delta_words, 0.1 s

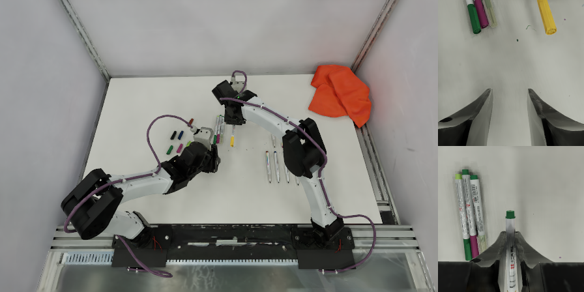R 33 868 602, 6 82 57, 99 2 -12, 10. L -51 876 440, 42 55 72, 91 -23 -35, 34. Camera 949, -3 87 49, 100 3 0

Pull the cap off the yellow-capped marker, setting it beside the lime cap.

R left 7 up 10 near 8 tipaway 5 cw 7 tipleft 13 close 10 L right 13 up 5 away 1 tipaway 1 ccw 1 tipright 1
